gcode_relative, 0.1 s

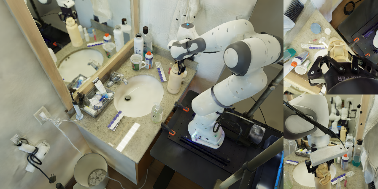R 297 -231 216, 1 -1 -100, -72 69 -1, 71. Camera -1 673 1193, 32 -50 -81, -84 -54 0

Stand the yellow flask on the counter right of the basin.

G91 G1 X0.3 Y0.6 Z0.1 A0.0 B0.0 C0.0 S31.6
